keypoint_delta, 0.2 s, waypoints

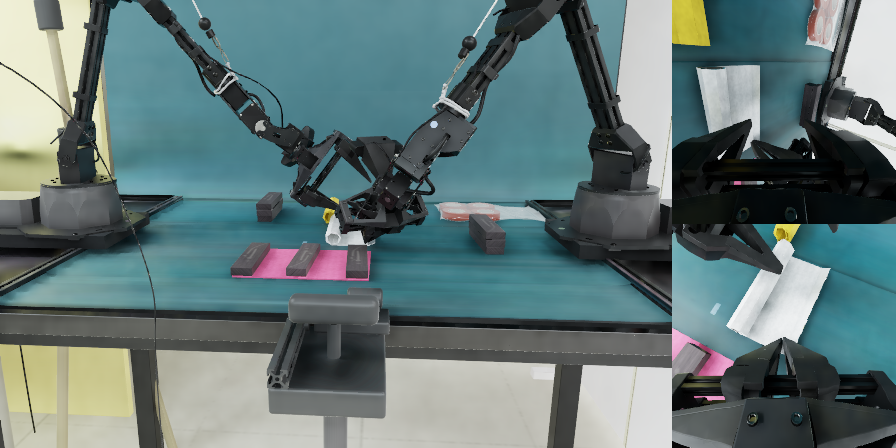R 56 250 939, -28 69 67, 92 0 38, 0. L 35 186 1020, 80 60 8, 59 -80 6, 67. Camera 265, 0 23 97, 100 0 0

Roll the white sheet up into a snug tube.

R500505502504504498505504498 L491503502504490502502500502
